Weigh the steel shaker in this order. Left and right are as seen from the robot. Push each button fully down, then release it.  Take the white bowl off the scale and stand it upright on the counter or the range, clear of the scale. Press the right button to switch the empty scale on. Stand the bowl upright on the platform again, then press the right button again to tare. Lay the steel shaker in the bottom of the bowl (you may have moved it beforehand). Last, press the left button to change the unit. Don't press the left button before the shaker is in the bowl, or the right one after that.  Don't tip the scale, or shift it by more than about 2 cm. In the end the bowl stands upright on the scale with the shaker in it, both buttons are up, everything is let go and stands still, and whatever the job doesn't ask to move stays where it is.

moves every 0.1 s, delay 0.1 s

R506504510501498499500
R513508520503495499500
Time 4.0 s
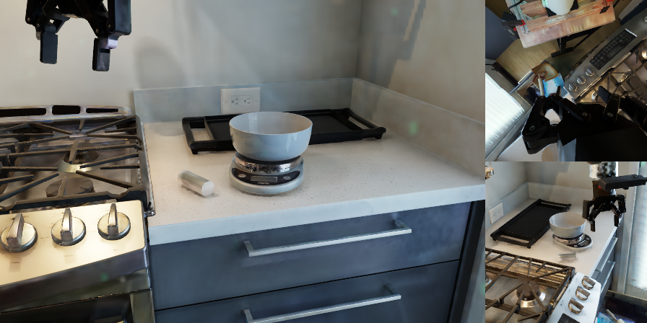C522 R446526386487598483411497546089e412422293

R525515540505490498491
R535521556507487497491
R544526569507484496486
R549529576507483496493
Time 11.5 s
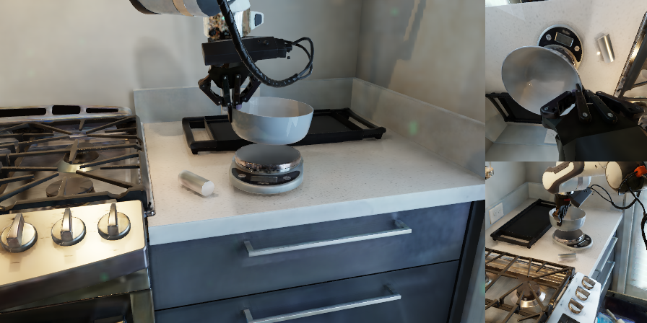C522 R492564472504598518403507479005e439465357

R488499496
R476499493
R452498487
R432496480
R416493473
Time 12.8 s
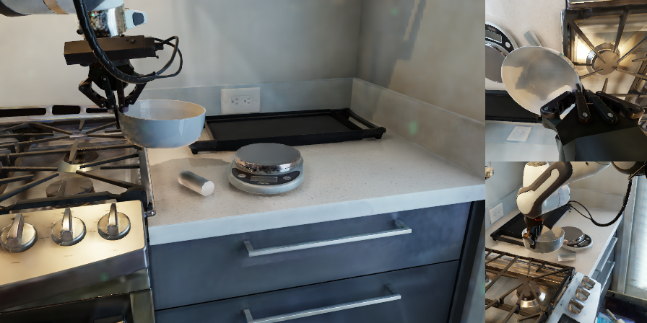C522 R430563460504599516403507478005e415443345

R414491461503501500495
R417493462
R420495463
R439507469
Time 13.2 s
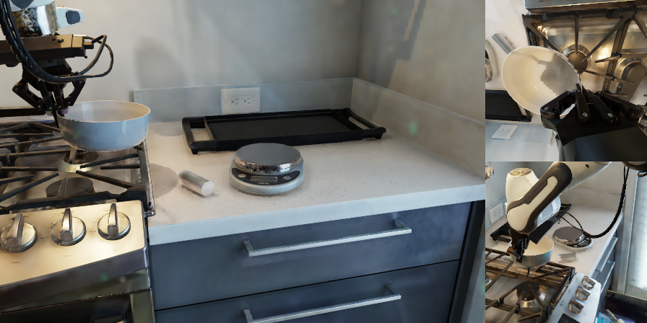C522 R403562452504599516403508478005e408439340

R457518474
R480523481
R494524487
R500521492
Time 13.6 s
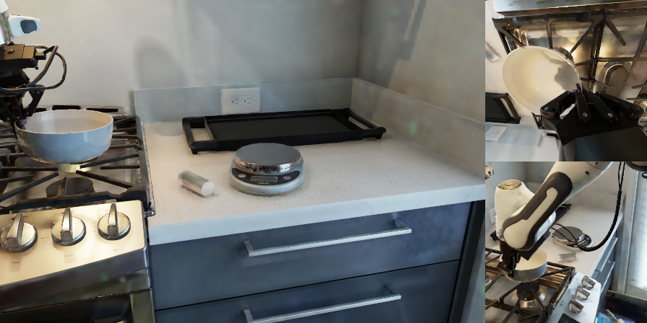C522 R392567446504599516403508478005e404438339

R501517494
R500510495
R500505495
R500501495502501501535
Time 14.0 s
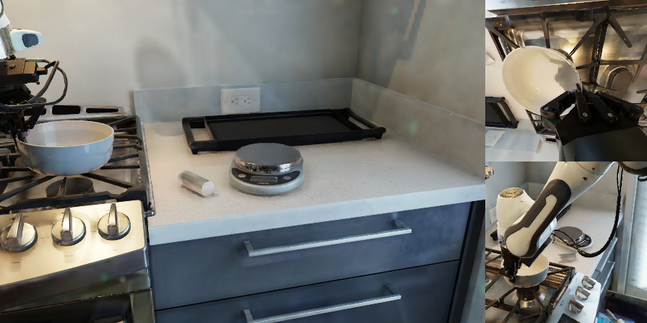C522 R392571446504599516403508478005e404440341

R500500495502501501535
R500500495502501501533
R500500494502501500523
R501500493501500500513
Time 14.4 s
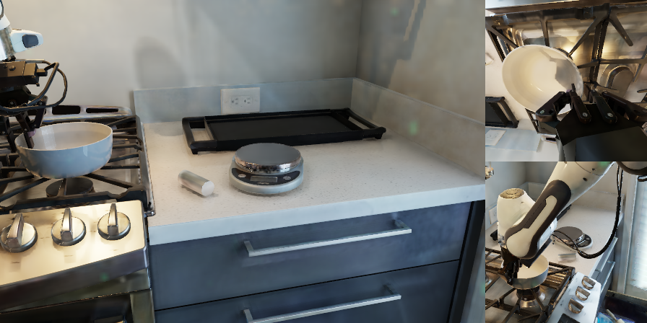C522 R392572447504598518403508479036e404440341

R501499494
R501497496
R501496498
R500497499
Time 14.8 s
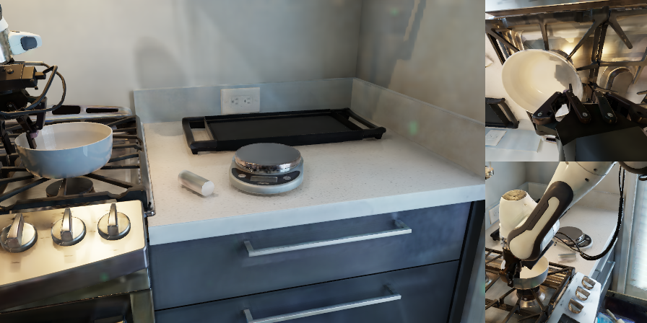C522 R392571445504598518403508479040e404439340

hold
hold
hold
hold
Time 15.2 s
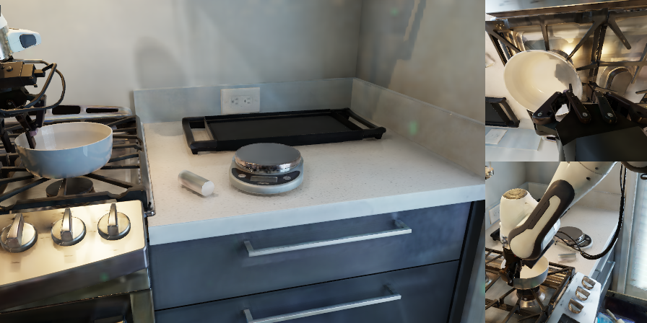C522 R393571445504598518403508479040e404439339

hold
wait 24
R499488500
R498475500
R501455499
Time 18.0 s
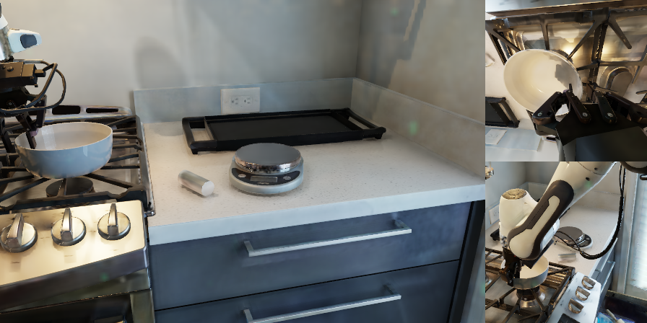C522 R392570446504598518403508479040e404438338

R505438497501500501500
R531446496504499503494
R556462494506498504494
R578483492507498505490
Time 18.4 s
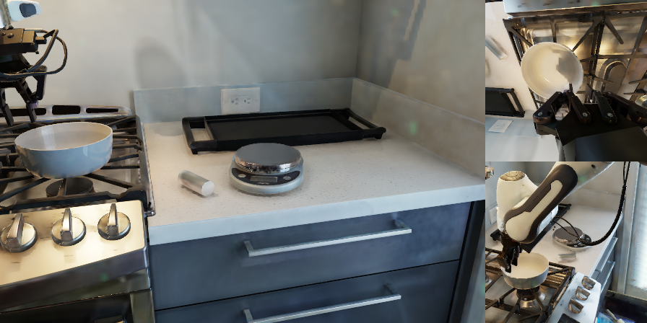C522 R398555449503598521403508477034e407434334

R588498491508497506495
R588503493510497506491
R585504495511497506495
R582502498511497505489
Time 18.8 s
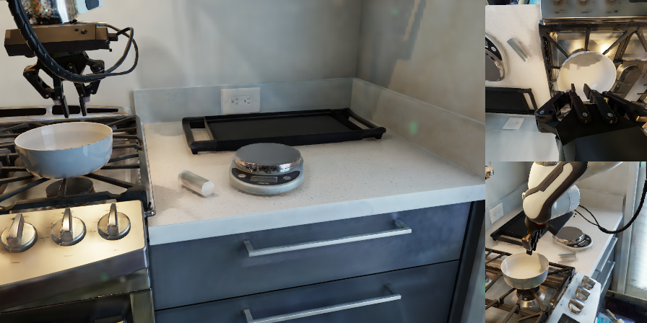C522 R427555448497596526403504474023e415433331

R582502501512497504494
R583504503512497504489
R585505507512497504494
R587507510511498503491
